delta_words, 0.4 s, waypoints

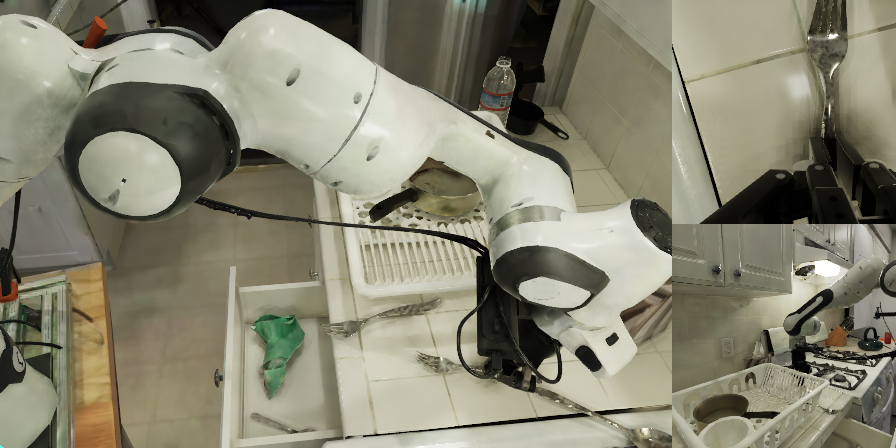R 227 687 431, -25 96 14, 15 -11 98, 9. Camera 706, 0 68 73, 100 0 0

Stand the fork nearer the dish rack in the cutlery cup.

R left 8 up 74 near 5 tipnear 1 ccw 2 tipright 4 close 9
